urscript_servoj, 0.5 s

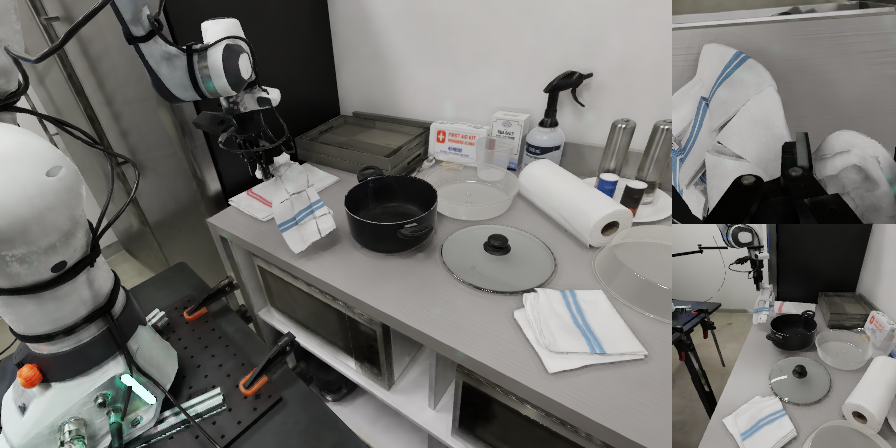R joints 15 20 18 -130 -14 148 43, 444 303 214, 0 0 -100, -3 100 0, 47. Camera 48 -474 605, 51 65 -56, 72 -68 -13
servoj([0.2549, 0.3465, 0.3229, -2.2670, -0.2458, 2.5898, 0.7439])
rq_move(113)

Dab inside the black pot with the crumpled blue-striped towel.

servoj([0.3682, 0.5512, 0.2584, -2.1240, -0.3355, 2.6442, 0.8636])
rq_move(231)
